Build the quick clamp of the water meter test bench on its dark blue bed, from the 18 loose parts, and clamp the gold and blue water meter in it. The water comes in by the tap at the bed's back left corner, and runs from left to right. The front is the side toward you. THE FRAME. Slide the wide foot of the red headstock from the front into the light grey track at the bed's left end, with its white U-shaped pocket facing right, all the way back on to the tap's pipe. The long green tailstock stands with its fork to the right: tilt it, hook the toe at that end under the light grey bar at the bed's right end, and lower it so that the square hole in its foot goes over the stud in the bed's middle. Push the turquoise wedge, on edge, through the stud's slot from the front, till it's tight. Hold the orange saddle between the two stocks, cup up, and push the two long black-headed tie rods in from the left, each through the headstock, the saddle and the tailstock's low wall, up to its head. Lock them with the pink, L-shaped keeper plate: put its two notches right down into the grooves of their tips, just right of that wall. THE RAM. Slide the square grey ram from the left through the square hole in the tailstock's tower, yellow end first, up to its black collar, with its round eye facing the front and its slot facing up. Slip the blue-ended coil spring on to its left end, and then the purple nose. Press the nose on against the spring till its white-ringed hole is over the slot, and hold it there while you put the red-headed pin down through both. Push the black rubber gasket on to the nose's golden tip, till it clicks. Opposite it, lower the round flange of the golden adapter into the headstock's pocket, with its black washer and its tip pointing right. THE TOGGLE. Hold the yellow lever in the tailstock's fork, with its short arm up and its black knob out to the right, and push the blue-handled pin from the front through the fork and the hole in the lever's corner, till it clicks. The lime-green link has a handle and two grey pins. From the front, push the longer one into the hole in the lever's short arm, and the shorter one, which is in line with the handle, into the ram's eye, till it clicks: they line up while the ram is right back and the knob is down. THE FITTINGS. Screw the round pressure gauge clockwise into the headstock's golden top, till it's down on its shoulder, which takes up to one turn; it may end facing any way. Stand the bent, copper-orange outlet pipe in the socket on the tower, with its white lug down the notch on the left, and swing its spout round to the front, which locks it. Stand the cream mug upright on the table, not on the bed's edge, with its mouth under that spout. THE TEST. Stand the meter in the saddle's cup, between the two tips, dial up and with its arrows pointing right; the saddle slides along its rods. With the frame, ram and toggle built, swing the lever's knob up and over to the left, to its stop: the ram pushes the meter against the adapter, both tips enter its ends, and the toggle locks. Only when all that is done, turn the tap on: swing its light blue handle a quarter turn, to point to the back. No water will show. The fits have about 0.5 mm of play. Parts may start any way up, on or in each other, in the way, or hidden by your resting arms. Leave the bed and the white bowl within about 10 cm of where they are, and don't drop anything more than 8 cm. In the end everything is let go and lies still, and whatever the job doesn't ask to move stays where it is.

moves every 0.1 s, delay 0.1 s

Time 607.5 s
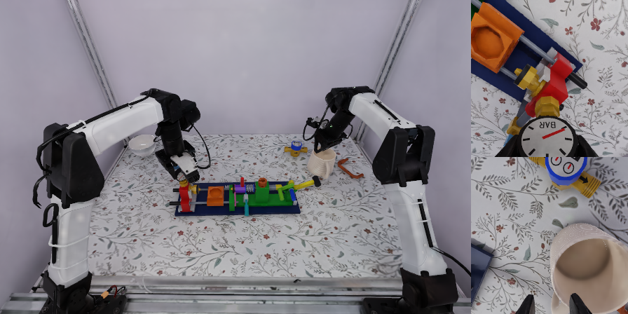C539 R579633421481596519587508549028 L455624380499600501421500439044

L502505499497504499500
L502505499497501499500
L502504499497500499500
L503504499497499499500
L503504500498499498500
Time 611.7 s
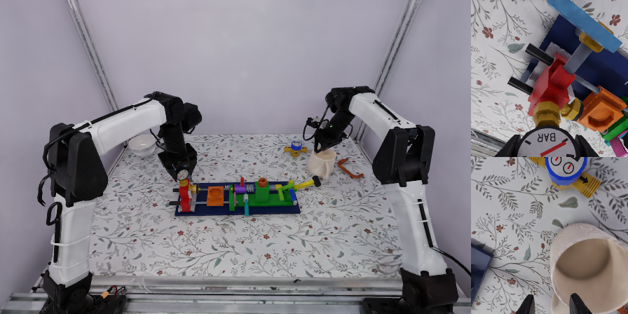C539 R579633421481596519587508549028 L456627380501600498586500551044

L499497502505578501500
L500497502504561501500
L501496502504542501500
L501496502504524500500
L501496502504515500500
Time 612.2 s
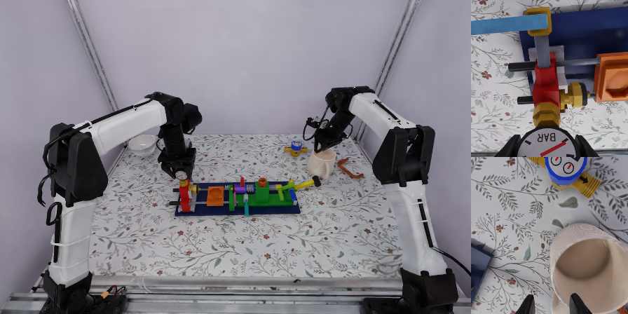C539 R579633421481596519587508549028 L455627379500600497600500491044

L501496503504510500500
L501496502504508500500
L500496502503506500500
L499496502503503500500
L499496502
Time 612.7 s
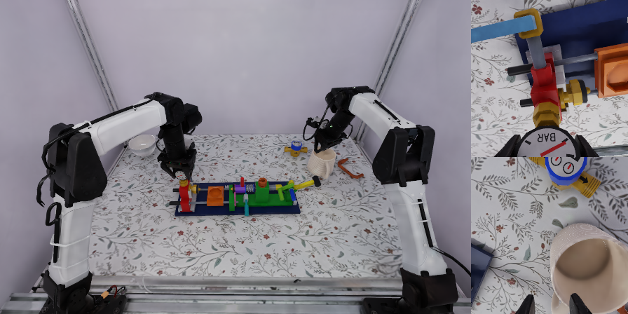C539 R579633421481596519587508549028 L455627379500600498598500481044

L500496502
L500496502
L500496502
L500497502
L501496501
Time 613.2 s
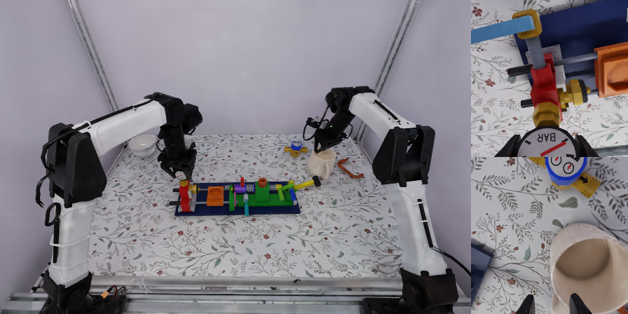C539 R579633421481596519587508549028 L455627379499600499598501480044

L501498501
L500500500500500500500
L500500500500500500525
L500500500500500500525
L501501499499500500518
L502509498496499500500
L503516498494499501500
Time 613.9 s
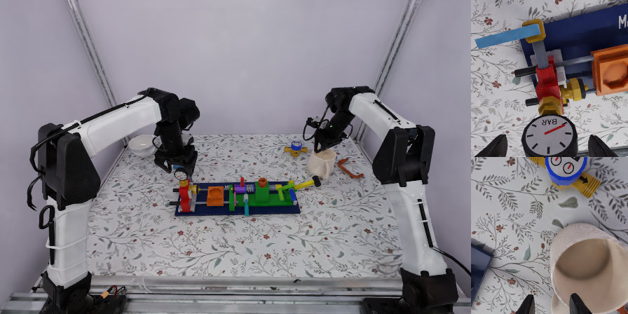C539 R579633421481596519587508549028 L455622380500600505598501479068

L503518497493499501500
L502506496495497500500
L501493496497494498500
L501479498501494496500
L502468499504494494500
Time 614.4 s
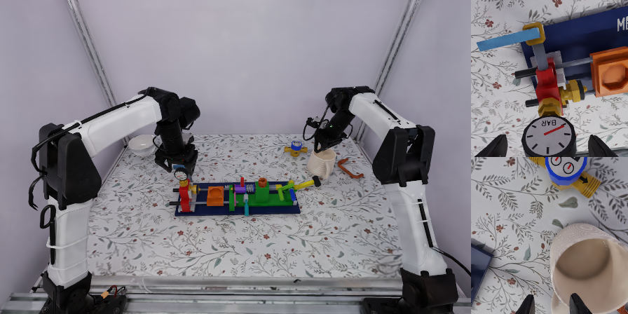C539 R579633421481596519587508549028 L455621381501600506598501480068

L501475497503495495500
L499483494501495496500
L498490493499496498500
L498494493498497498500
L499496494498497498500
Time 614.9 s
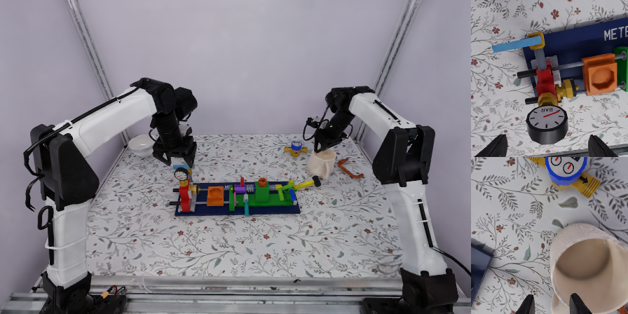C539 R579633421481596519587508549028 L455615381503599510598498482068

L499496495498497498500
L499496496499497498500
L499496497
L499497498
hold
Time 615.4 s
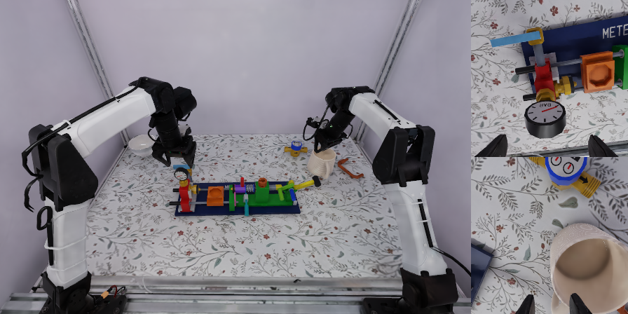C539 R579633421481596519587508549028 L456614380505599509599497484068

hold
L499504501
L499504501
L499504501
L499504501
L499504501
L499504501
L499503501
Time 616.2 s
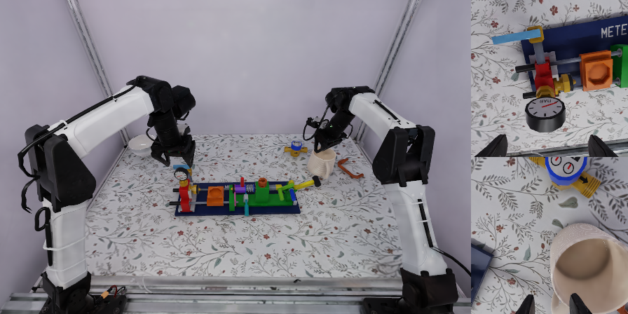C539 R579633421481596519587508549028 L455613380505599509599496485068

L500502502
L500502502
L500501502
L500501502
R498507503501499500500 L506489501505499500500
R496513507503499500500 L512478501511498499500
R495521506502499500500 L524479494518499497500
R494524505501498499500 L535481487524501495500
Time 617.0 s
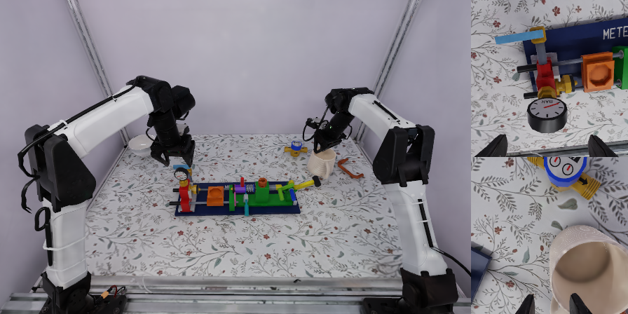C539 R579635421481596520587507549028 L456613380505599511599497487068

R494519505 L541488481527502493500
R495514506 L542492486529502492500
R496515502500499499500 L540500495529500491500
R496515500 L539506500529499491500
R496513499 L540509500529499490460
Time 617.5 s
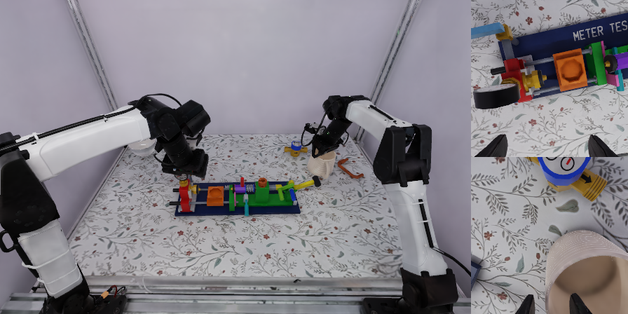C539 R579641423481596521587507549028 L468616369509594533598498479068

R496512498 L542508499530499489460
R496508498 L537499502526499489460
R496506498 L537498502526499488471
R496506497 L537499502527499488477
R496504498 L533502500525499489494
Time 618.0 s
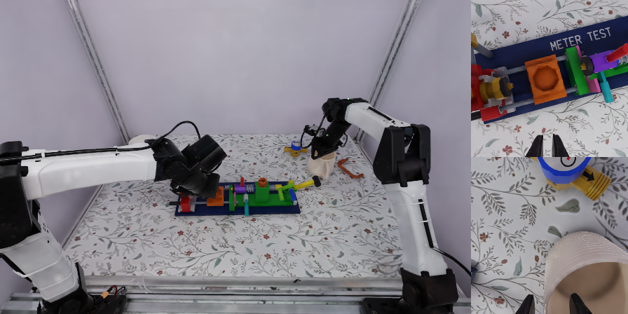C539 R579643423481596520587507549028 L478626365515583553597499475004

R497501499 L536505496525500490500
L539505498526500489500
L536509499525499490500
L535517498524499491500
L536520497524499491500
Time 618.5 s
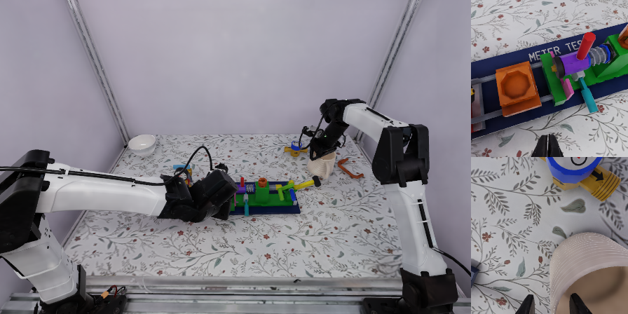C539 R577644422481596520586507550028 L488635361521568570596500470000

L536518496524499490500
L536518497524500490500
L534515498522500490500
L531511499520499490500
L523501499516499491500
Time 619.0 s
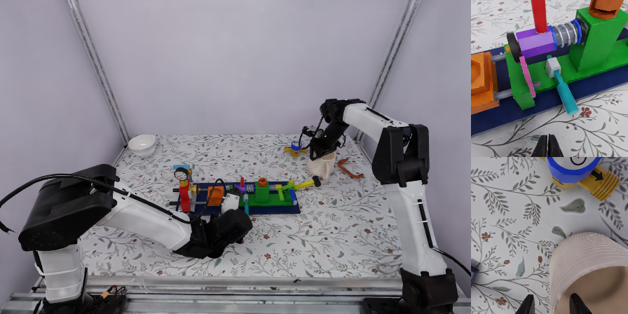C539 R577644422481596520586507550028 L499650358526552581595503468000

L520498500514499492500
L517497500512499492500
L516501499510500494500
L515504498508500495500
L513499497507500495500
